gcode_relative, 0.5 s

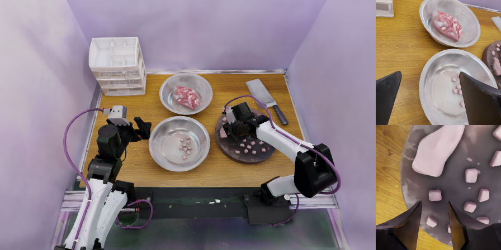R 260 -176 80, 36 21 -91, 49 -87 0, 38. L 250 236 247, 94 -25 -25, -17 -94 30, 86. Camera -169 45 965, 50 -1 -87, -1 -100 0

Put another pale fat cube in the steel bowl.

T1 G91 G1 X2.3 Y0.0 Z-17.1 A0.1 B-0.1 C0.3 S37.3
